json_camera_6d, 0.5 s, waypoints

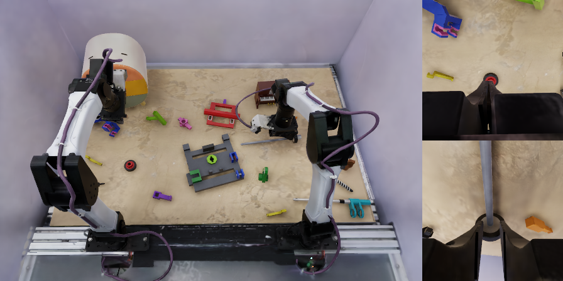R 295 -21 1073, 5 55 83, -9 -83 55, 22. L -301 -71 935, -1 8 100, 100 0 1, 0. Camera 966, 0 -49 -87
{"right": {"position": [0.295, -0.021, 1.073], "rotation": [-0.995, 0.101, -0.006, -0.088, -0.828, 0.554], "gripper": 0.022}, "left": {"position": [-0.301, -0.071, 0.935], "rotation": [-0.004, -0.996, 0.084, 1.000, -0.003, 0.013], "gripper": 0.000}}

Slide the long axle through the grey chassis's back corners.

{"right": {"position": [0.305, -0.048, 1.019], "rotation": [-0.905, -0.328, 0.271, 0.422, -0.774, 0.473], "gripper": 0.041}, "left": {"position": [-0.301, -0.071, 0.935], "rotation": [-0.004, -0.996, 0.084, 1.000, -0.003, 0.013], "gripper": 0.000}}
